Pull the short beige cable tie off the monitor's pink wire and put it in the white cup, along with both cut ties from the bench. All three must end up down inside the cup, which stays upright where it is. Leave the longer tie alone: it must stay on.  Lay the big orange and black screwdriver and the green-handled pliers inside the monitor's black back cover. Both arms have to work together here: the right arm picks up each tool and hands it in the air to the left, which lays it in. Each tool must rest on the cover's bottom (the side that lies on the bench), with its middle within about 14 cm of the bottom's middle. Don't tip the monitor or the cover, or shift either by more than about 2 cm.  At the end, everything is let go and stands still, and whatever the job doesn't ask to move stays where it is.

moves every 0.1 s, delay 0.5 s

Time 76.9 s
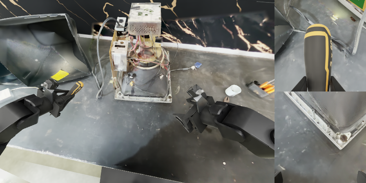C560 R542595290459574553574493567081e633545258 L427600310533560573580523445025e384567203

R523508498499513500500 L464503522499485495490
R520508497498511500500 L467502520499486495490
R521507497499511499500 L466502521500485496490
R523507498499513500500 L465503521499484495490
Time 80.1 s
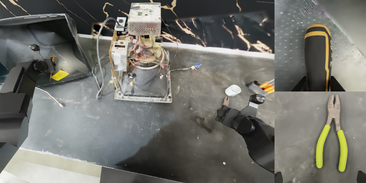C560 R597611288530578555588500453081e634558221 L373621371487566574599501517025e396573261

R503505498 L502503502
R502505498e497505495 L502502502
R503505498e497505495 L502503502
R503505498 L502502502
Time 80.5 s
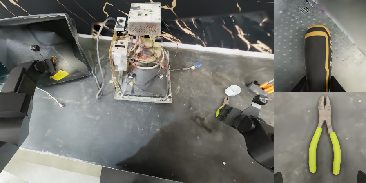C560 R600612288534578553584500447081e633560219 L372622371487566574598501517025e396573261

R502505496 L502502502
R500504497 L502501502
R500503498
hold
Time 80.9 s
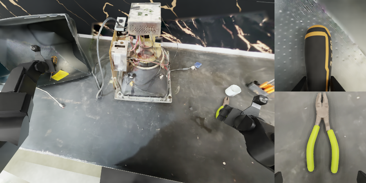C560 R601612287533579552584500446081e633560218 L372622371487566574598501517025e396573261

hold
hold
hold
R504511506 L499499500500499500518
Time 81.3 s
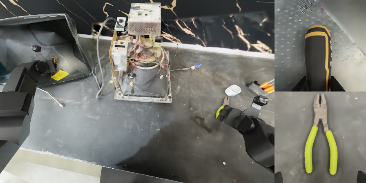C560 R601613287534579551584500445081e633561218 L373623372487567574598500518025e397573262

R507522511 L499499500501499500518
R511527510 L500498500501500500517
R511526508 L500499499
R510520507e492511495 L501489495
R508517507e493510497 L501479491
R506512505 L501470487
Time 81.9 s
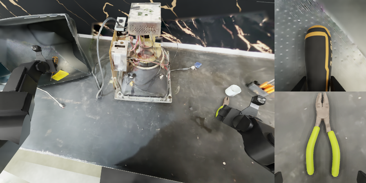C560 R601616289533578553584500446081e632562217 L373623372487566574598500518032e397573262

R504508503 L499471483
R502504504 L494472485
R500503504 L494475488
R500502503 L495480489
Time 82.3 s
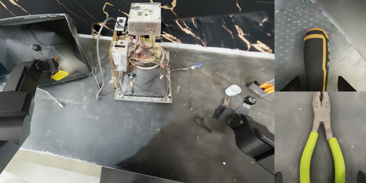C560 R604624292534579552584500446081e629566215 L374621371487567573598500517041e397573261

R499501502 L495484488
R499501502 L494487489
R499501503 L493487491
R499501502 L494488492
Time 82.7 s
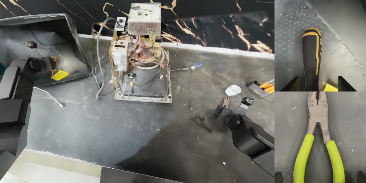C560 R606627293535579551584498445081e628568215 L377613366488567573599500517041e395576254

R499501502 L493489492
R499500502 L493490492
R499501502 L493490492
R500500503 L493492494
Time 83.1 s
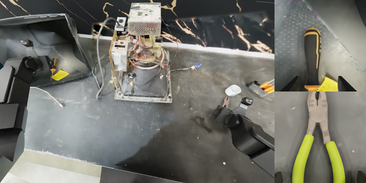C560 R606628293535578551584498445081e628568214 L377608363488566574599500517042e394577250

L493495495
L493496496
L493496496
L493496496
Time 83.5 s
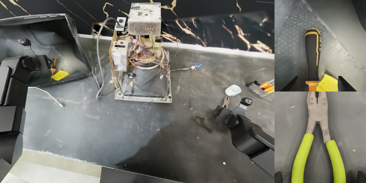C560 R606629293535579551584499445081e627568214 L378606362488566574599500517042e394577248

L492496496
L493498497
L497499499
hold
hold
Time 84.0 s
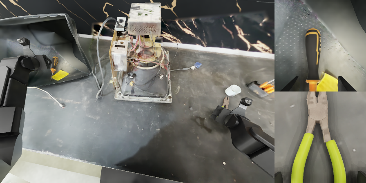C560 R606629293535579551584499445081e627568214 L377605361488566574599500517042e394577248

R500499501501501500460 L500500500500500500515
R500499500501501500460 L500500500500500500515
R499500500500500500460 L500500500500500500508
R500500499500500500460
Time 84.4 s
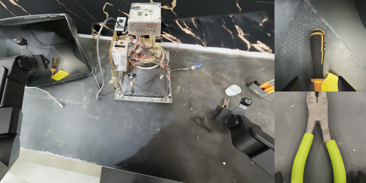C560 R606629293535579551584499445081e627569214 L376604360487566574598500517042e393577247

R500499500500500500460
R500500499500500500460
R494487494501498499490 L509499494500504501500
R488476487500496499490 L518498488501508502500
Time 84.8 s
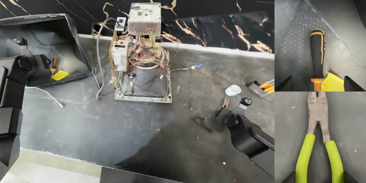C560 R606629293535579551583499445050e627569214 L376604360487566574598500517055e393577247

R483472488502494500490 L518498487501508503500
R483472489503490497490 L521496486502510503500
R480476488502486496490 L526492486503512504500
R475481489502481496490 L528494482503512505500
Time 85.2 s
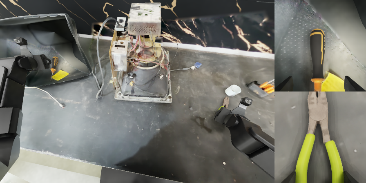C560 R606629293535579551583499444050e627569214 L376604360487566574599500517056e393577246

R476484491503480495490 L529494482503513505500
R475489490502480494490 L529494482503513504500
R475489490502480494490e508488504 L528493482503513504500
R474489492502479495490e507488504 L529493482502513504500
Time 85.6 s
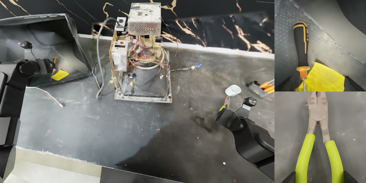C560 R600620289532578555587499450050e630565215 L384604355495565576600503504056e392578240

R476487493503480496490 L530494482502513504500
R477490490502480495490 L530494483503513504500
R477488492503480495490 L531496481502513505500
R475489493503480495490 L531497481502513505500
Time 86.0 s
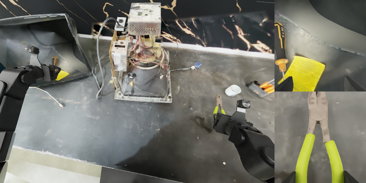C560 R588615286519574565597493479050e634560218 L397603346507561579598509485056e390577230

R476486498504481495490 L532496482503514505500
R473487501504481495490 L532499481502514505500
R471488502504480495490 L533500480501514505500
R469490505504481496490 L533500479501514505500
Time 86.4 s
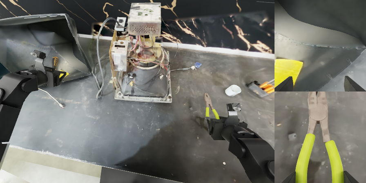C560 R578612283505571571599488505050e635557220 L408600339517559579594514469056e388576224

R469490508505481496490 L533499480502514505500
R467491510505481496490 L533500480502514505500
R466493510504482496490 L533500480501514505500
R463493510504482497490 L533499479501514505500
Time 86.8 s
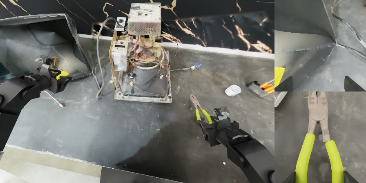C560 R566609283489568572593481532050e636556224 L419598332528557577586521453056e386574219

R464493510505482497490 L533499479502514505500
R465493511505482496490 L533500479502514504500
R464493511505481496490e489508530 L533500479501514504500
R463492512505481497490e488507533 L532500479501514505500
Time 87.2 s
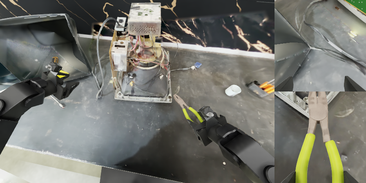C560 R555607285476567570581474553050e635557229 L430597325537557574577526441056e385572217

R464492511505482497490 L532499479502514505500
R464494510504482497490 L533499478502514504500
R463495508503481497490 L533498478502514504500
R464493510504482497490 L533498479502514504500
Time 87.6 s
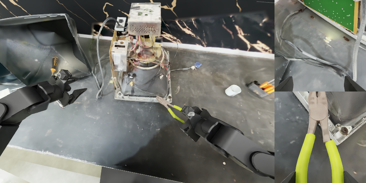C560 R541606288462567563562468571050e632561238 L441596318546557568563532430056e384570216

R464494511504482497490 L532497480502514504500
R463494509504482497490 L532496482503514504500
R463494510504482496490 L532495483504514504500
R466492507503484497490 L533496481503514504500
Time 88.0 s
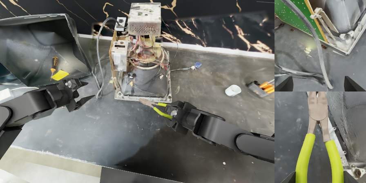C560 R526604292449567554538461584050e626563250 L453595310555558561548537421056e383570217

R468489506503487498490 L533496481503514504500
R482493502502493499490 L524496489502509501500
R485491498501496500490e488496516 L522496491502507500500
R488490494501496499490e490496514 L521498490502508502500
